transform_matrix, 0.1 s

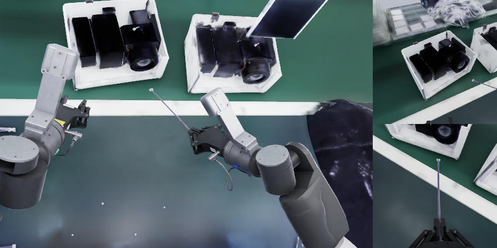R 433 -40 85, 56 35 -75, 54 -84 0, 2. L 460 228 183, 70 -25 -67, -34 -94 0, 30. Camera 130 199 877, 37 -25 -90, -10 -97 23
right matrix: 0.631 0.538 0.559 0.433 0.404 -0.843 0.355 -0.040 0.662 0.002 -0.750 0.085; gripper: 0.002
left matrix: 0.629 -0.337 0.701 0.460 -0.225 -0.942 -0.250 0.228 0.744 0.000 -0.668 0.183; gripper: 0.030

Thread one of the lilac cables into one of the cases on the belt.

right matrix: 0.660 0.486 0.573 0.459 0.365 -0.874 0.321 -0.021 0.656 -0.002 -0.754 0.081; gripper: 0.000
left matrix: 0.629 -0.338 0.701 0.460 -0.226 -0.941 -0.251 0.228 0.744 0.000 -0.668 0.183
